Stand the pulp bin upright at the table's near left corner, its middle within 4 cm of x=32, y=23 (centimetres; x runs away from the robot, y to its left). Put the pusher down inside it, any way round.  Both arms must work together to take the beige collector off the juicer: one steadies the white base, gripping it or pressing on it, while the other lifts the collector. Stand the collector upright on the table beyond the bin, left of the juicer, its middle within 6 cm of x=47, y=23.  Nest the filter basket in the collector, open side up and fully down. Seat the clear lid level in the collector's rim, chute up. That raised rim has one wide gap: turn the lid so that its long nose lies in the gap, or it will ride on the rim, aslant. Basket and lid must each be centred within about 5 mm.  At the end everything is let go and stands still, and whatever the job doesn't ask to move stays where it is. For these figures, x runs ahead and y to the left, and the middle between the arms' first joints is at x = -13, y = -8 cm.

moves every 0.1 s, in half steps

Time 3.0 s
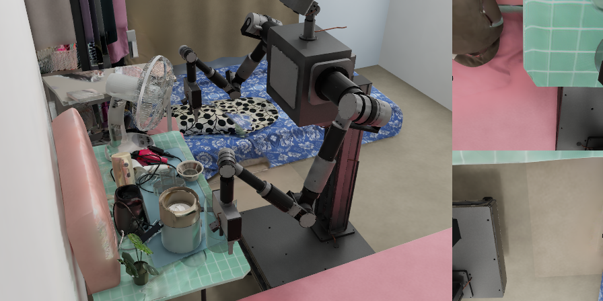C535 R460806756501600498468502595082e509793796 L499802544499600499466500594082e564785560

L500476500
L502454505
L496424518500506500500
L494402528499510502500
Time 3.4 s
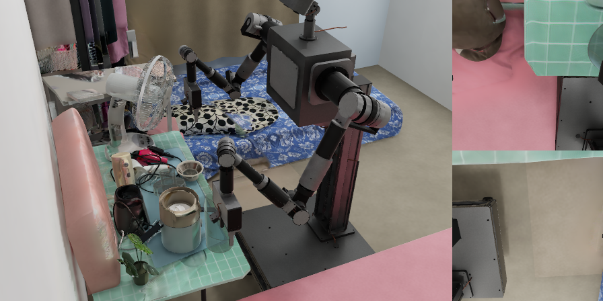C535 R460806756501600498468502595082e509793796 L500790545500600499468501595082e558781560

L483428568500522504500
L478460607500536504500
L477484626501542503500
L478498628501542503500
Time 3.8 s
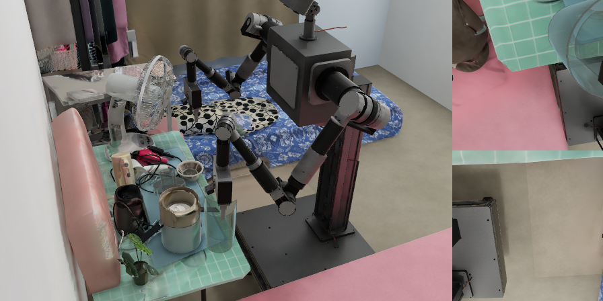C535 R460806756501600498468502595082e509793796 L495781567497600500492500600082e549778567

L482502619501538503500
L483502609499536502500
L488502579499528502500
L493500555499520502500
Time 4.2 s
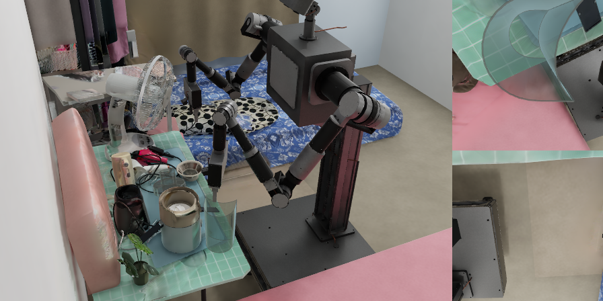C535 R460806756501600498468502595082e509793796 L491781586495600500514501599082e546778576

L498500529502510501500
L502502511e501500496
L502502505e503500492
L503500503
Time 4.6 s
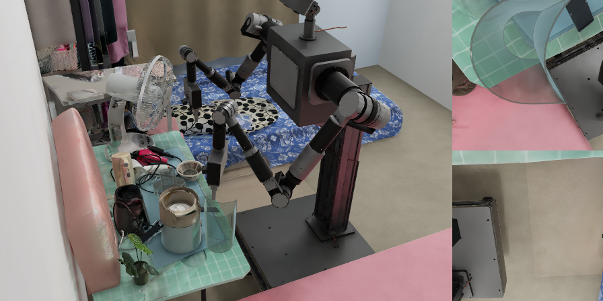C535 R460806756501600498468502595082e509793796 L491781588495600501517500599082e546778576

L502500505
L502502505
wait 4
L504520506499498497460
L510542514498498495460
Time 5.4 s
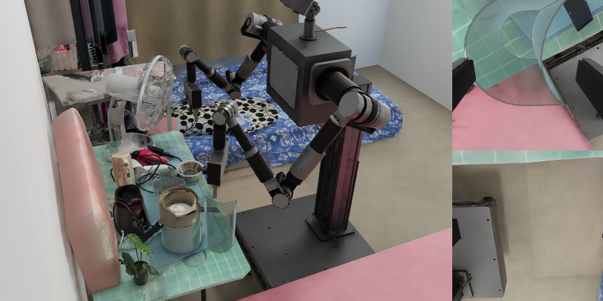C535 R460806756501600498468502595082e509793796 L491784590496600501517500599051e547779576

L514566520498498493473
L518584521498498493484
L513578511498500495495e544528484
L507564505e537520480
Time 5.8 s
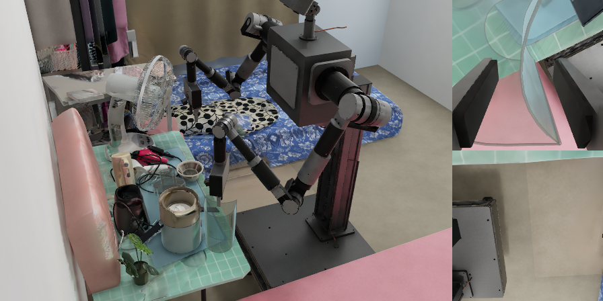C535 R460806756501600498468502595082e509793796 L493800593499600500516500599030e556785575

L504546500
L503532499
L503516499
L503504499
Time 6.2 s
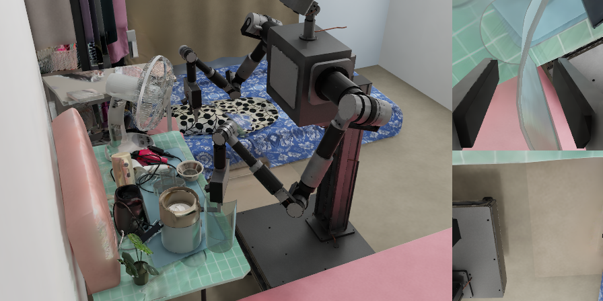C535 R460806756501600498468502595082e509793796 L494805593500600499516501599030e559787574

L500502500500500500470
L500502500500500500470
hold
hold
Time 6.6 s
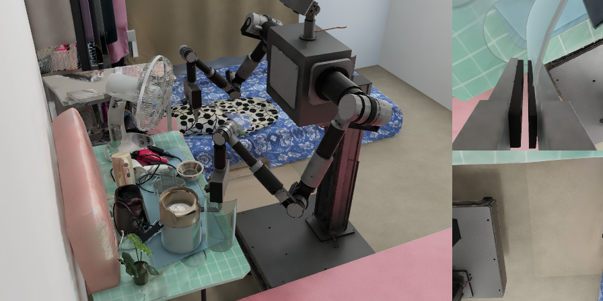C535 R460806756501600498468502595082e509793795 L494805593500600499515501599002e559787574

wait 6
R517498483 L504484489
R532494465 L508468477
R544490433500496500500 L512468455500486500498
R550488410500494500500 L513470436500472500498
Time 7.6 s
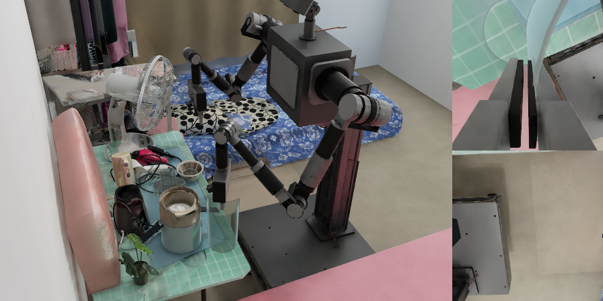C535 R468804746501600499468501595082e509794788 L496801586501600499510500600002e559786572

R537484392499490502500 L511484423500460500498
R525482379501486503500e465494417 L511496417499452502498
R506482374498478506500e456486422 L511518442500468500498
R487484378497474509500 L504538472500484500498
